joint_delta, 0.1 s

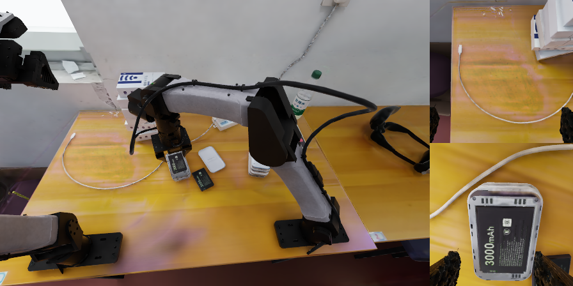R joints 58 134 120 -75 0 40, 243 80 66, 0 1 -100, 30 -95 -1, 59. L joints 12 76 99 -84 6 11, 271 353 316, 48 0 -88, -2 -100 -1, 94. Camera -90 2 553, 62 -10 -78, -8 -99 6

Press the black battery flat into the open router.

R500485498480503501501
